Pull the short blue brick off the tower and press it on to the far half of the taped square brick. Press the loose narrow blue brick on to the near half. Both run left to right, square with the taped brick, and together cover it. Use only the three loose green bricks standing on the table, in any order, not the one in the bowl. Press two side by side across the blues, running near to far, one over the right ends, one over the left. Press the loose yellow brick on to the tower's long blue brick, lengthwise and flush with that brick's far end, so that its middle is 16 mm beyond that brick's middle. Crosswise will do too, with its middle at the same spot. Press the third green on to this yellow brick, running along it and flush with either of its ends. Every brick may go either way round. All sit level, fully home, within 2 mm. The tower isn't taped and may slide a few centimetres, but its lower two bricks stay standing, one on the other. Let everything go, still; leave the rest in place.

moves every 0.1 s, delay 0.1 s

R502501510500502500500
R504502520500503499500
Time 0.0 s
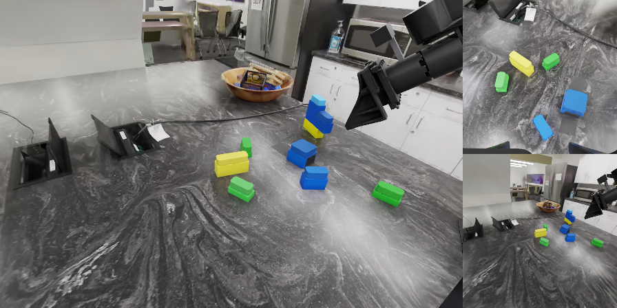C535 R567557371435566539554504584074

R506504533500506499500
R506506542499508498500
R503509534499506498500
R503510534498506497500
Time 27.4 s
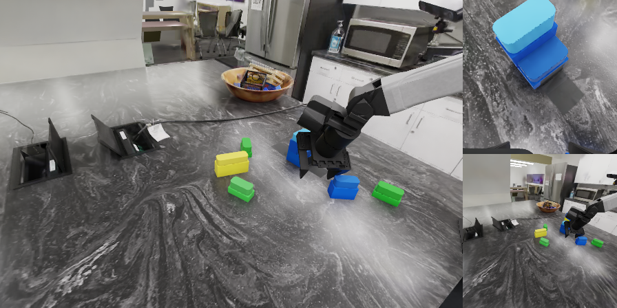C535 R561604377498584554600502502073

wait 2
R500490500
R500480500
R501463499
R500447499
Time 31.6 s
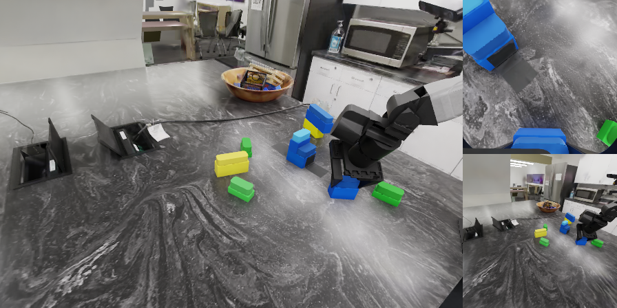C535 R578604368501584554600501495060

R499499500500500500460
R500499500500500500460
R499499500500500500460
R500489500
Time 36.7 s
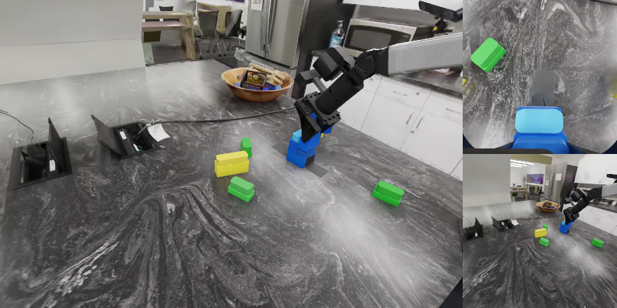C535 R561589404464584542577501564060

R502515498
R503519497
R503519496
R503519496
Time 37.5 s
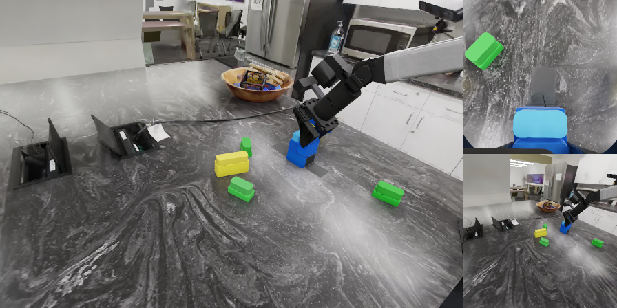C535 R561594404464584541577501564060

R502507498
R502506498
R502506498
R502506498
R502505498
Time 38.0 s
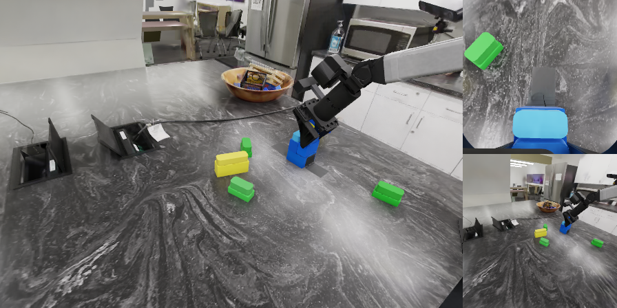C535 R561594404464584541577501564060

R502505498
R502504498
R501503498
R501502498
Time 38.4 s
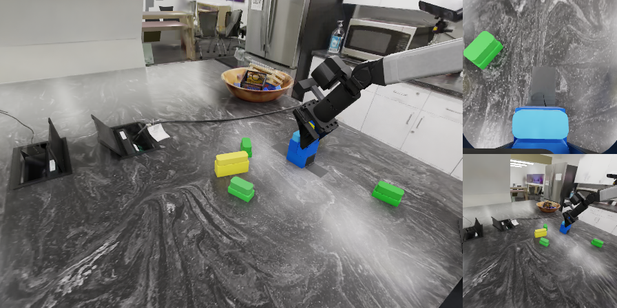C535 R561595404464584541577501564060

R501502498
R501501498
R502501498
R501502498
R501501498
R501501498
R501501498
R501501499
R501501499
R501501498
R501501498
R501501499
R501501499
R501501499
R501501499
R501501499
R501501499
R501501499
R501501499499500500516
R501500499499500500516
R501500499499500500515
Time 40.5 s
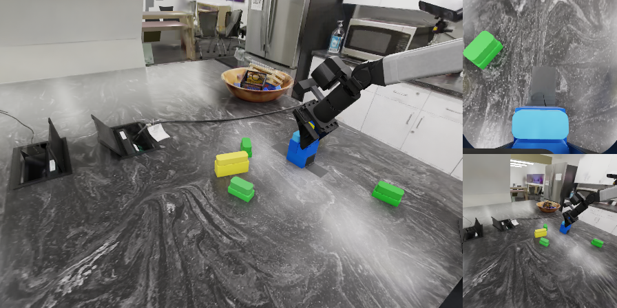C535 R562595403465584541577501564074

hold
R500490500
R500482500
R502467498
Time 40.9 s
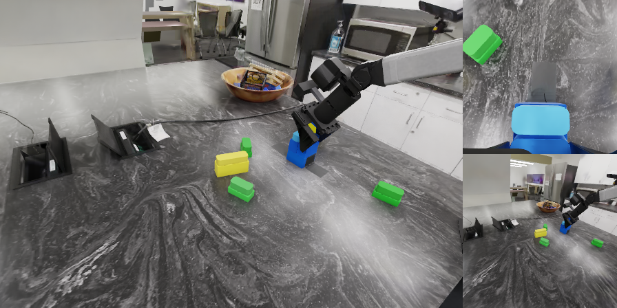C535 R563596402466586539577501564074

R503452497502500503500
R511443491504499504500
R521441483505498505500
R531455476504497504500
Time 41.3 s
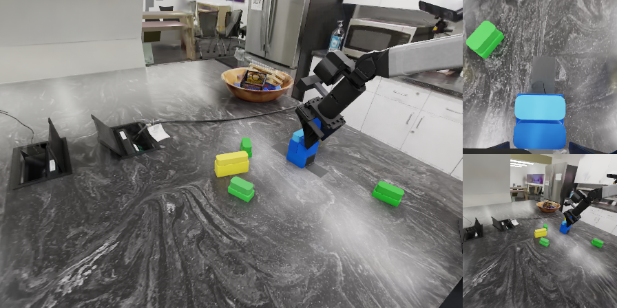C535 R566587399467587537576501565074

R537475473503496502500
R539494472501496500500
R537503472500495499500
R534501475501494501500
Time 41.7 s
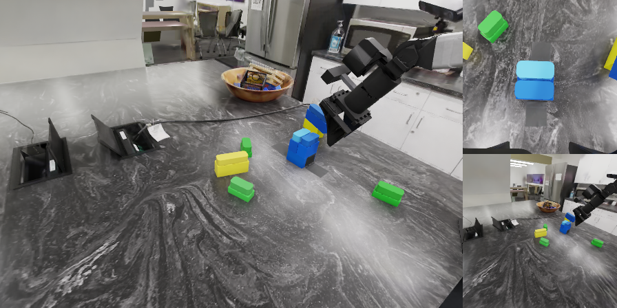C535 R579584388467587535574501567074

R531497477503494502500
R530496479504494503500
R530498479504493503500
R530500478503493502500
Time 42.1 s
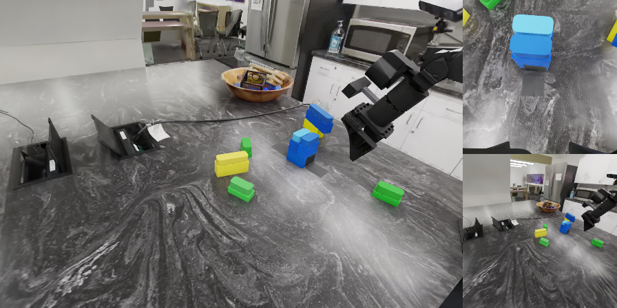C535 R589587380466588533572502570074

R530502478503493502500
R530503478503493502500
R529504479503493501500
R520501486503494501500
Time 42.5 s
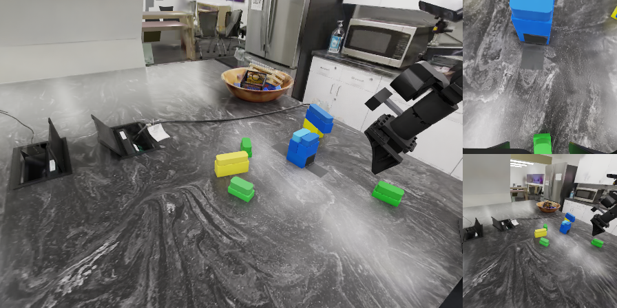C535 R601591371465589530568502573074

R516500488503495501500
R514499490503496502500
R515500490503496502500
R514499491503496502500
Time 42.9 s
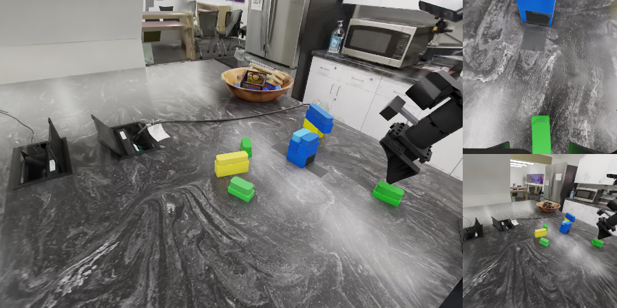C535 R607593366464589529566502575074

R509498494504497502500
R507498495503497502500
R506497496503498502500
R506497497503498502500
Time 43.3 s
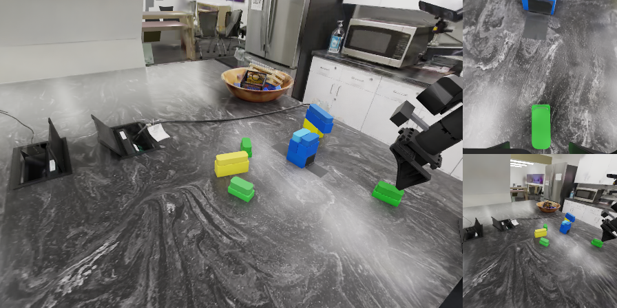C535 R610594363463589528564502577074

R506497497504498501500
R505497497504498501500
R505497498503498501500
R504497500503499502500
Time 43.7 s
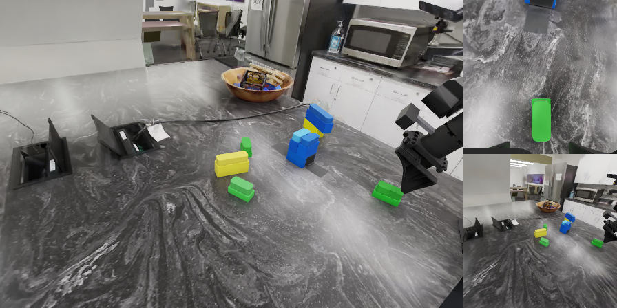C535 R612595362463589527563502578074

R502496502503499502500
R500496502504499502500
R498495503504499502500
R498495503504499502500
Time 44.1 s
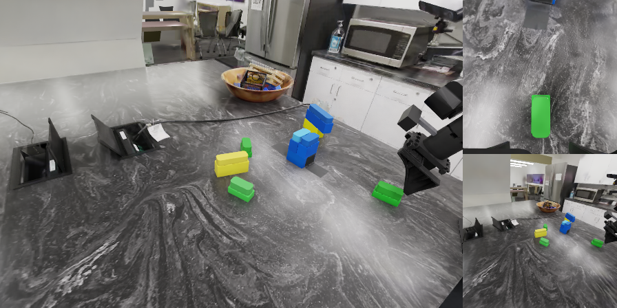C535 R613595361464589527563502577074

R498494503504499502500
R498495503503499502500
R498496503
R498498502
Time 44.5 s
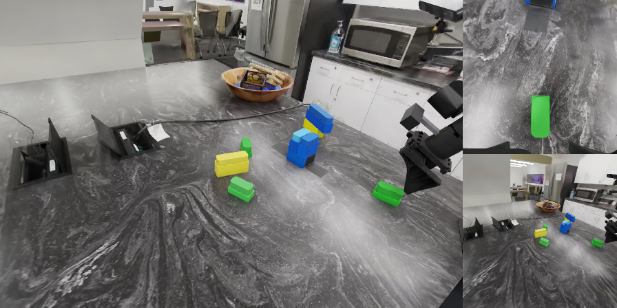C535 R613594361462588529563501578074

R499498502
R499498503
R499498503
R499498502
R499498502
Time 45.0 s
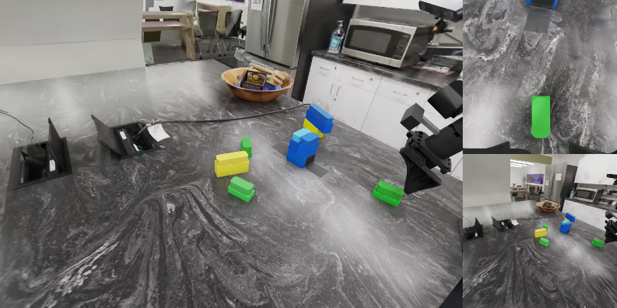C535 R613594361462588529562502578074

R499498502
R499498502
R499498502
R499498502
R499498502
R499499501
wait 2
R498504501501500500477
R497510502500500500477
R497515502500500500489
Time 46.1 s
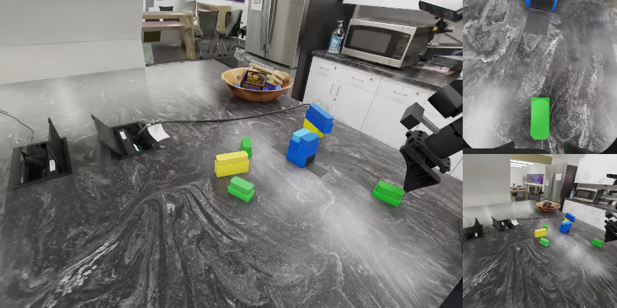C535 R612594362461587530562501578052

R498520501499501499509
R500520498
R500519497498501498500
R500517498
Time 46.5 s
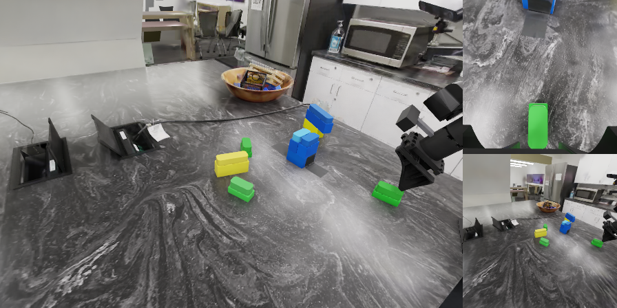C535 R611597364460586531563501578049

R500519497
R502518496498500497500
R502518496498500498500
R502517496498500498500
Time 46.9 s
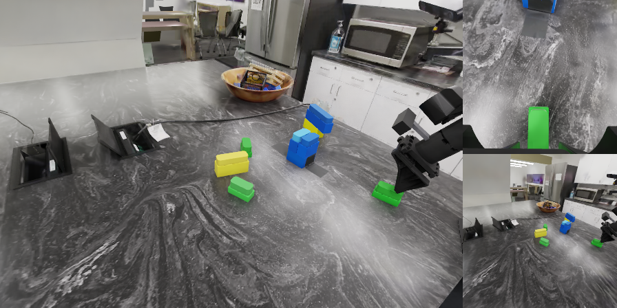C535 R610600365460586531562501578049

R502518496498500498500
R502516496498500497500
R503513495498500497500
R503510495498500497500
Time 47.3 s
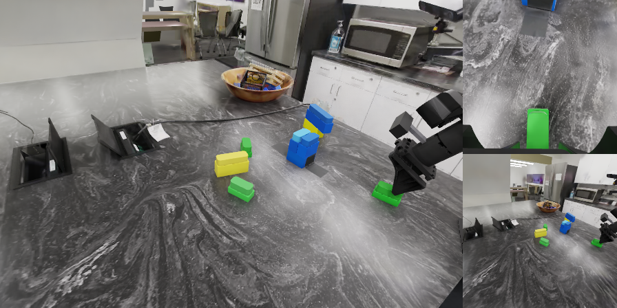C535 R610602365460586531562501578049

R504510494498501497500
R504510494497501497500
R504510493497501497500
R504509494498501497500
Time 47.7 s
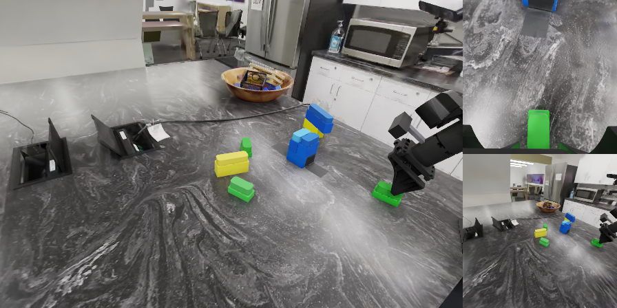C535 R610602365460587530562501578049

R504506496
R502503498
R501500500
hold
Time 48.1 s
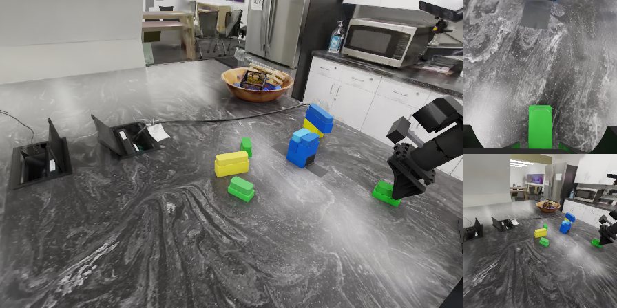C535 R611604364462588530563501578049

hold
R500500500500499501460
R500500500500499501460
R500499500500499501464
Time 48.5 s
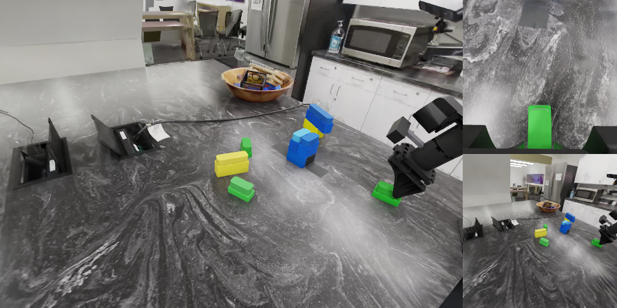C535 R611604364462588530563501578030

R500499500500499500477
R499499500500499500477
R499499500500499500477
R500489500
R500478500
R491465507500501501490
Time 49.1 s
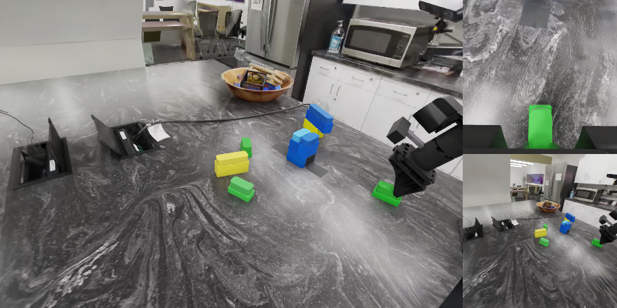C535 R611603363463588529563501578024

R482456516
R471454527500504501490
R465457531498506499490
R466465529497508498490
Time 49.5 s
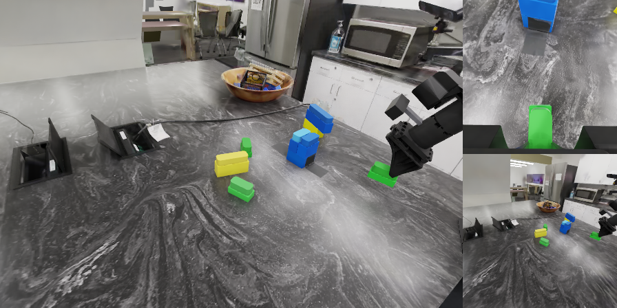C535 R602589372460586531563501578024

R471471527498509498490
R476477524498509498490
R486486515497508498490
R483487516497507498490
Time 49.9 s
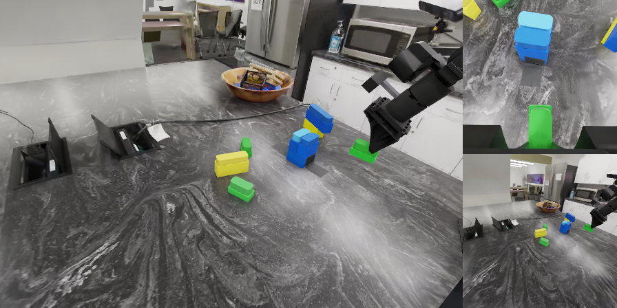C535 R593581380462586533566501575024

R480487518497507498490
R473483524498507498490
R480487519499506499490
R480489519499507499490
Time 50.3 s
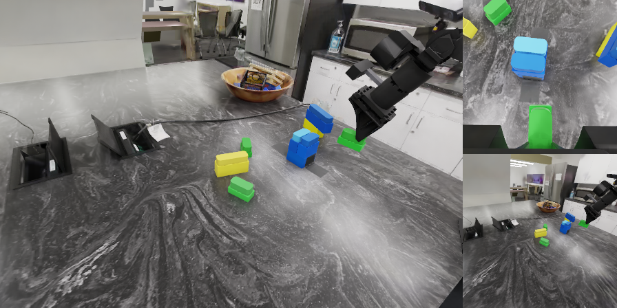C535 R585576388463586534570502571024

R479492520498507498490
R472491526498507498490
R478494520499505498490
R482498516499505498490
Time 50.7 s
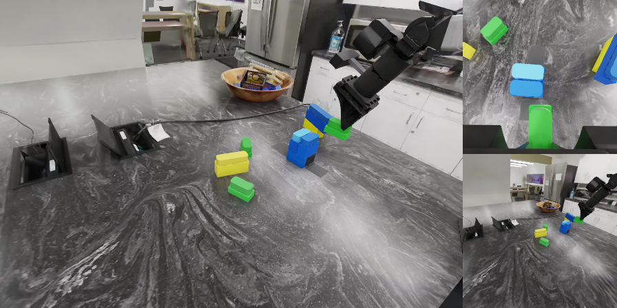C535 R577573396465586536573502568024

R486502513498505497490
R484503514498505498490
R485504513498504498490
R489503509498503498490
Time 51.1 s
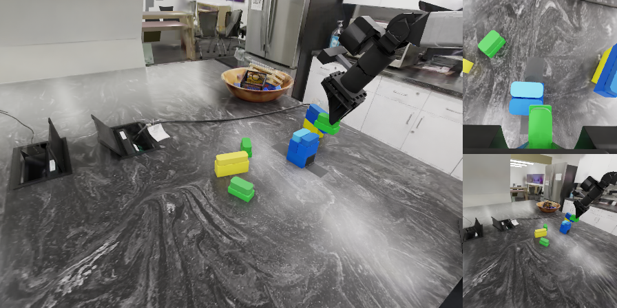C535 R573573400466587536575502566024

R491503507499503498490
R493505505499503498490
R494507504499503498490
R493507506499502498490
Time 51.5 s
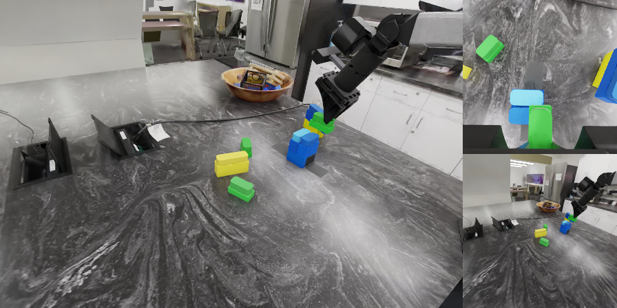C535 R571575402467587536576502565024

R492507507
R490506508
R492504506
R493502505
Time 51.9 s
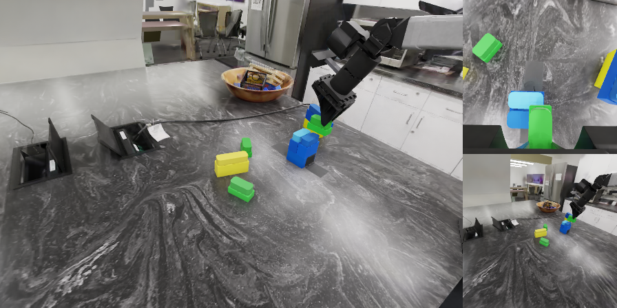C535 R569577403469588535576501565024

R494500504
R494499505
R494499504
R494499504
R496500503
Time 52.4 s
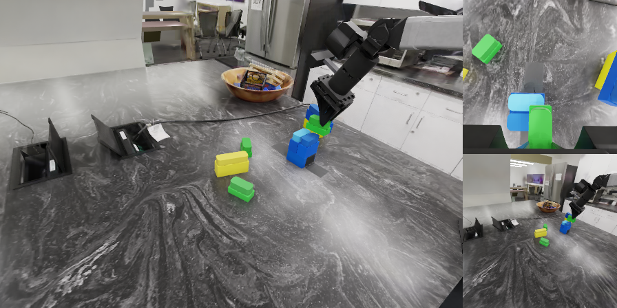C535 R569576404468588536576501565024

R498501502
hold
hold
hold
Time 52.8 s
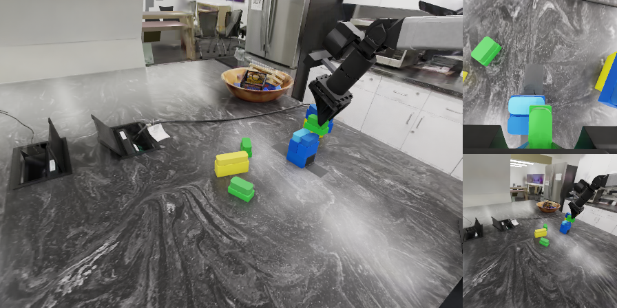C535 R568577405469588536577501564024

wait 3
R496502501
R491504503
R490505503
R491505502
R495504501
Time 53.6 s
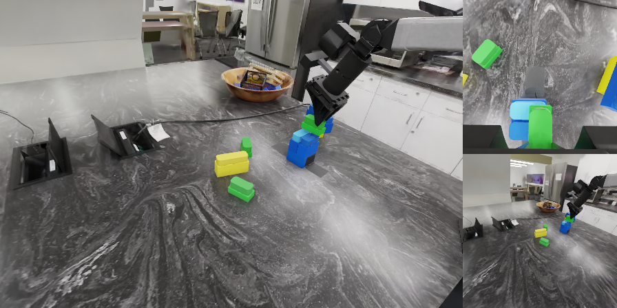C535 R566578405469588535577501564024

R498502501
R499503502
R499505501
R499507501
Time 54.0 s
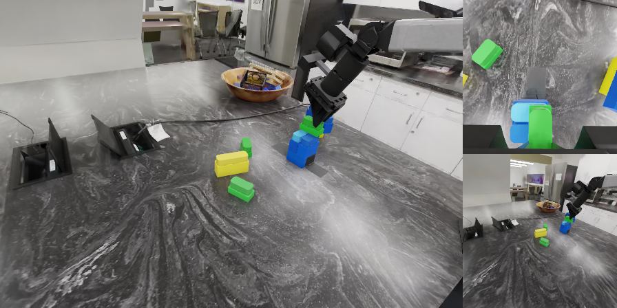C535 R565578406469588536577501564024

R500510500
R501513499
R502516498
R502518498
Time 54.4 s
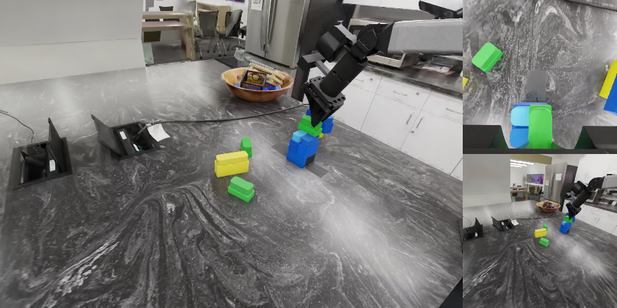C535 R564580406468587537577501564024

R502520498
R502519498
R502517498
R507524492496500497490
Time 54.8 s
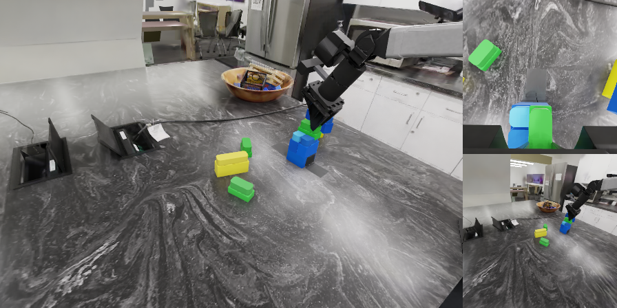C535 R564583406468588537577501564024

R512528487493500494490
R516532482490500491490
R519535479488500490490
R519534479488500490490
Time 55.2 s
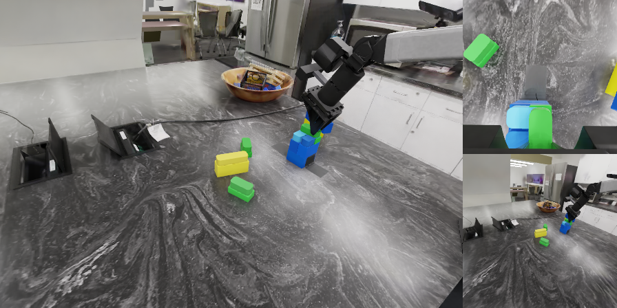C535 R565585406469588536577501564024

R519534479488500490490
R513524486492500493490
R507515493496500497490
R503508497499500499490
R500502500501500501490
hold
R500502500
R500502500
R501503499
R501503499
R501503499
R501503499
R501503499
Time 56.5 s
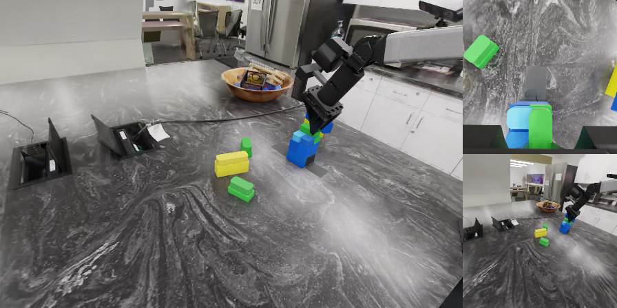C535 R565585406469588536577501564024

R501502499
R501502499
R501502499
R501502499
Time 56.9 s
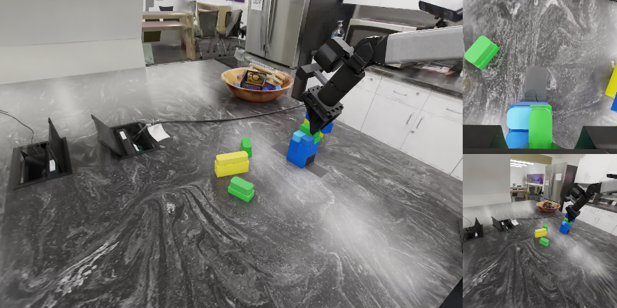C535 R565585406468587537577501564024

R501501499499500500540
R501501499499500500540
R501500499499500500540
R501497499499500500527
R502489497499500500507
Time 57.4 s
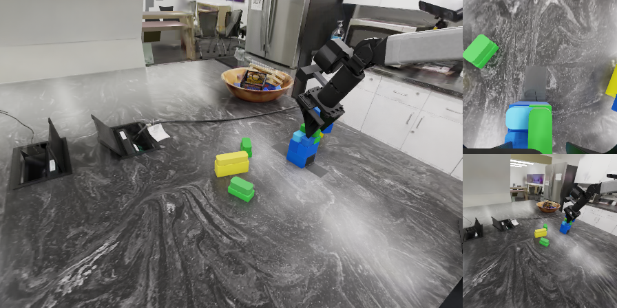C535 R565586406469588537577501564068

R503482495500500500505
R505469491
R506457487
R493458479501498501500
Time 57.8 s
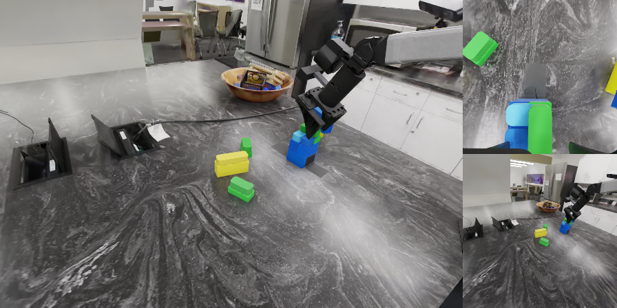C535 R566584405470589535577501564074

R482466471501497502500
R475478466500496501500
R472489465499496500500
R473493469500497500500
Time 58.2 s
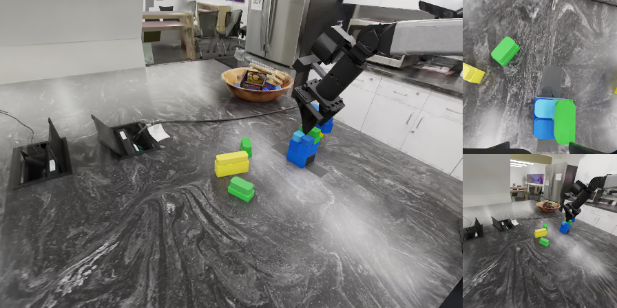C535 R558578397466588535574501568074

R472496474500497500500
R470502475500497499500
R467505477500496499500
R467508476500496499500
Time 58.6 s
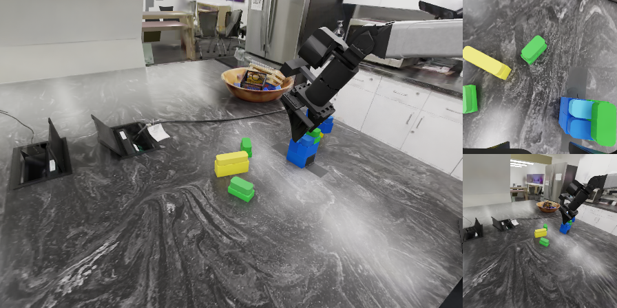C535 R548579387464587532569502572074

R466508477500496499500
R465507478501496500500
R464506479501496501500
R464507479501496501500
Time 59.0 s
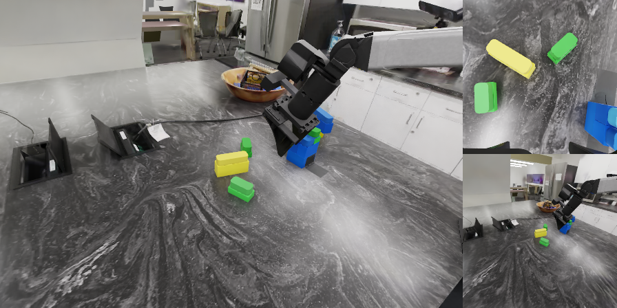C535 R536584377464589529564501577074

R464508479501496502500
R464508480501496502500
R474505487
R477504490
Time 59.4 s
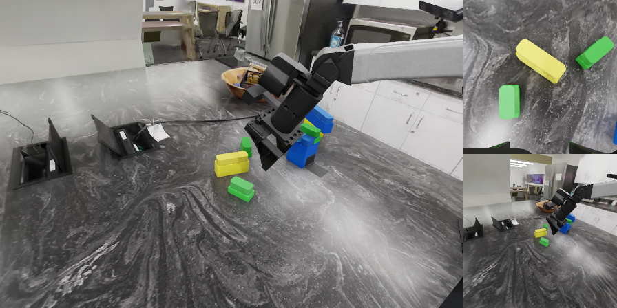C535 R526589369462589526559502581074

R480503492501499501500
R479502493
R481503492
R486502493501499501500
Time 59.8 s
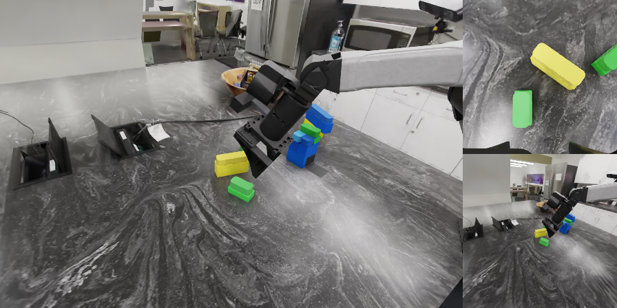C535 R521591366461588526558502582074

R489502495
R490501497
R489501498
R488501497501499501500
